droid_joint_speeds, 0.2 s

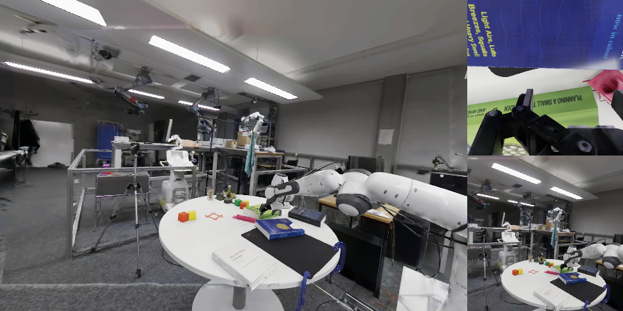R joints 13 77 -40 -52 45 138 -2, 855 -136 56, 33 -14 -93, 36 93 -1, 87. Camera 149 872 548, 74 -67 -7, -67 -74 8

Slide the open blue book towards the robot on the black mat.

[-0.09, 0.21, 0.01, 0.26, -0.04, -0.05, 0.14, 0.00]
